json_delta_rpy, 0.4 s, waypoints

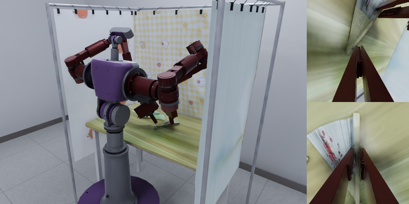R 441 -94 28, 21 -11 -97, -46 -89 0, 10. L 328 -30 55, 20 -56 -80, 29 -75 60, 0. Camera -810 -966 741, 72 60 -34, 64 -77 0

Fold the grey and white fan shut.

{"right": {"grip": 0.06}, "left": {"position": {"x": -1.1, "y": -4.6, "z": -18.2}, "rotation": {"roll": 0.1, "pitch": 0.0, "yaw": -0.1}}}
